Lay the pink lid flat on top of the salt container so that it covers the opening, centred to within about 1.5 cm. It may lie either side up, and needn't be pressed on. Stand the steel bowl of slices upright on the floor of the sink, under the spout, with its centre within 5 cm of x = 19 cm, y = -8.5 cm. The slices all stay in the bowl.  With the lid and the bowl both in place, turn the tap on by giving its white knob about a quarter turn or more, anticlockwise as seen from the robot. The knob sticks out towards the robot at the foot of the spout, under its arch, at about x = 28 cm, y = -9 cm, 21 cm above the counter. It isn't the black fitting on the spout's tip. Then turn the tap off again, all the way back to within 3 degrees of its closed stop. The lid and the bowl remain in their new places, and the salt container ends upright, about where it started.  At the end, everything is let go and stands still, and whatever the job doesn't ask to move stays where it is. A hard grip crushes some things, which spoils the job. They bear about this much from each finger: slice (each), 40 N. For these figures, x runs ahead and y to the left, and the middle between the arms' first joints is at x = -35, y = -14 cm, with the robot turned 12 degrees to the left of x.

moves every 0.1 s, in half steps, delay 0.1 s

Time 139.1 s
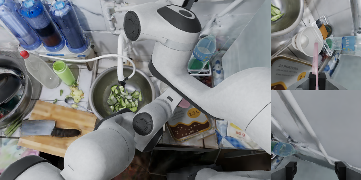C568 R548627374566544560528410535060e575587241 L542701323549569553547428551003e465602236

L497496588503472497496
L496498562503480499496
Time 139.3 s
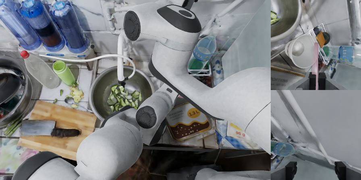C568 R548627374566544560528410535060e575587241 L541701333544568559541427554003e470605238

L501498540503488499496
L499498516
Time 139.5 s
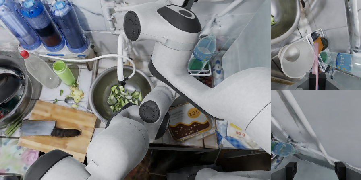C568 R548627374566544560528410535060e575587241 L541701338540567562537426556003e474607238

L499496508
hold
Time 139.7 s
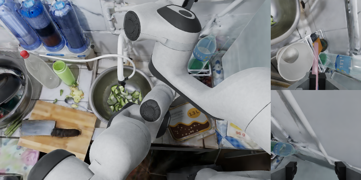C568 R548627374566544560528410535060e575587241 L541701340540567563536426557003e474607239

hold
hold
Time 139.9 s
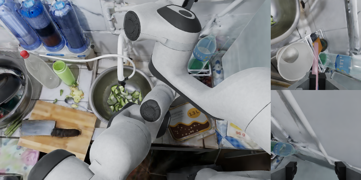C568 R548627374566544560528410535060e575587241 L541701340540567563536426557003e475607239

hold
L501508504500500500509
L502516505
L501532504
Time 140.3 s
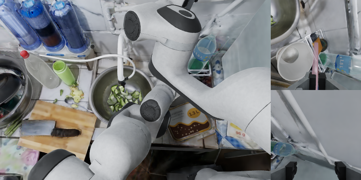C568 R548627374566544560528410535060e575587241 L541702340540567563536426557004e475608239

L498540499
L493544489
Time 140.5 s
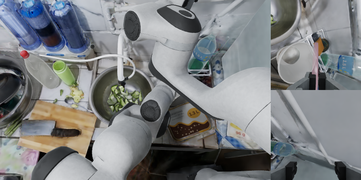C568 R548627374566544560528410535060e575587241 L541705340539567562536426557004e475610241

L489540482
L488542479
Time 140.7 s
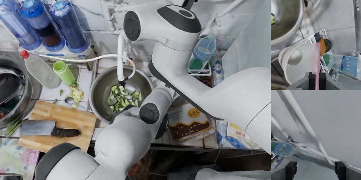C568 R548627374566544560528410535060e575587241 L540709339539567563536426557005e476611243

L489544483
L492544487500502500509
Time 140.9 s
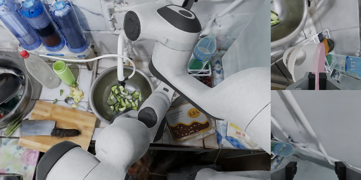C568 R548627374566544560528410535060e575587241 L539713337539567563536426556006e476613244

L493542489
L494530492
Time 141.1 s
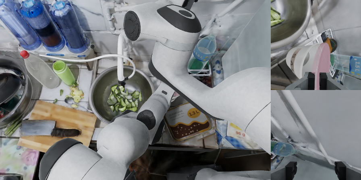C568 R548627374566544560528410535060e575587241 L538717336540567563536426556007e476615246

L498520495498500499509
L499510496
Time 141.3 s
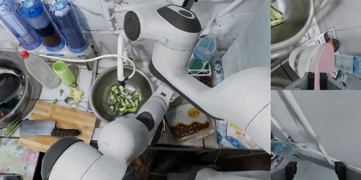C568 R548627374566544560528410535060e575587241 L538720335540567563536426556007e476616247

L501508496
L501504498
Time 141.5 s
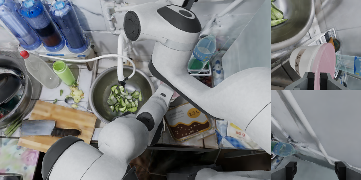C568 R548627374566544560528410535060e575587241 L538720335540567563536426556008e476616247

hold
L501502498500500500516
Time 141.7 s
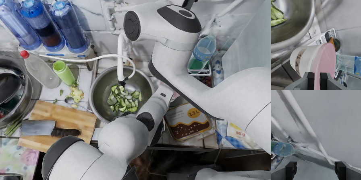C568 R548627374566544560528410535060e575587241 L538720335540567563536426556008e476616247

L501502498500500500516
L497500497501500498509
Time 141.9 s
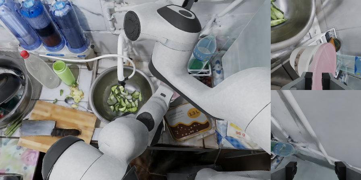C568 R548627374566544560528410535060e575587241 L538721335540567562537426557019e476616247

L496500494
L489498483497500501515
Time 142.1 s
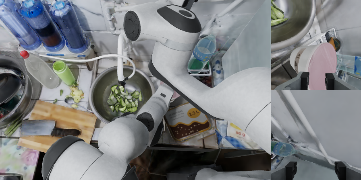C568 R548627374566544560528410535060e575587241 L538721335540567563536426556023e476616247

L485492476497500503517
L479476463492500506509
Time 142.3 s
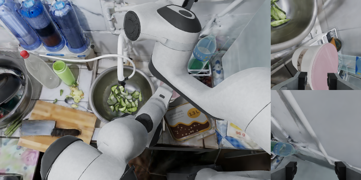C568 R548627374566544560528410535060e575587241 L536721333540568562537426557036e476615247

L473468457487500508500
L478472465487500508500
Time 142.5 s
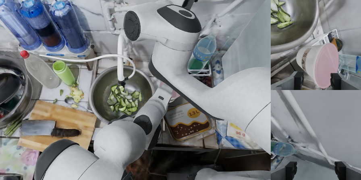C568 R548627374566544560528410535060e575587241 L534719329538570560538429559040e474611244

L486480478492500506500
L494496492
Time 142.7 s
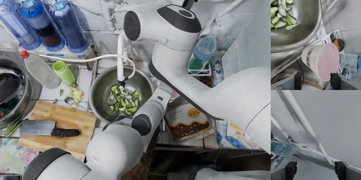C568 R548627374566544560528410535060e575587241 L532715326537574556540433562040e472607239

L497500497
hold
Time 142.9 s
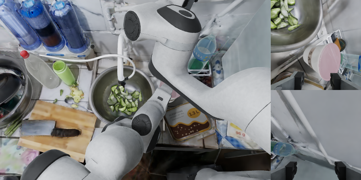C568 R548627374566544560528410535060e575587241 L532715325536575556540434563040e472606238

hold
R490522503502486501500 L479496486499496502500
R481544506501474503500 L461496472
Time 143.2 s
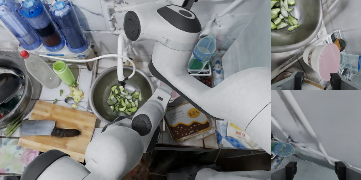C568 R547628374565544561527410535060e575587241 L531715325536575556540434563040e472606238

R472580507503456503500 L428494445495494502500
R468594508505448504500 L409494433492492504500
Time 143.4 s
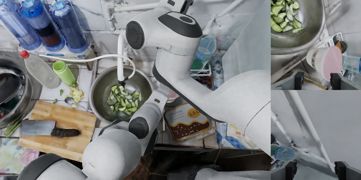C568 R544634375557544569524411538060e575587240 L526715322534576556539435565040e470603236

R463610504507450505500 L394490432490488505500
R466610499508458503500 L401486436492488504500
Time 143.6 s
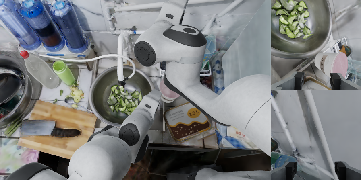C568 R540644376542544579517410540060e576587239 L516715315530578555538437568040e465599231

R461610491512468502500 L401486449490486503519
R462614483515478501500 L394484459490482503519
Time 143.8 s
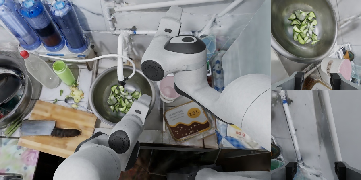C568 R536656375530542586512409540060e576587242 L505713309527580554535440572044e461595225

R460616476517486500500 L389478472490480505510
R457618470519490500500 L389476479490478503500
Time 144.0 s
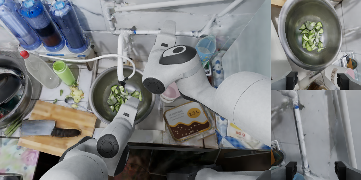C568 R532668373524537589510407536060e575588247 L494712305522582553531443576060e457592218

R460620469521492501500 L386476488489476502500
R462620470520494498500 L384474494489476502500
